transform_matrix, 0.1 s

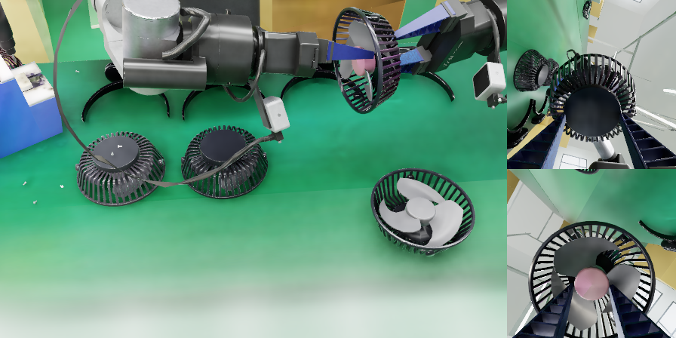R 412 175 215, -6 97 -24, -81 -19 -55, 49. L 402 220 209, 34 -94 -5, 33 7 94, 71. Camera 972 -6 624, -67 4 -75, 7 100 -1
right matrix: 0.576 -0.815 -0.061 0.412 -0.164 -0.189 0.968 0.175 -0.801 -0.548 -0.242 0.215; gripper: 0.049
left matrix: 0.880 0.333 0.339 0.402 0.336 0.070 -0.939 0.220 -0.337 0.940 -0.050 0.209; gripper: 0.071

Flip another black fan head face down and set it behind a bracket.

right matrix: 0.574 -0.817 -0.060 0.414 -0.171 -0.191 0.967 0.164 -0.801 -0.544 -0.249 0.211; gripper: 0.050
left matrix: 0.879 0.333 0.341 0.402 0.337 0.072 -0.939 0.220 -0.337 0.940 -0.049 0.209; gripper: 0.054
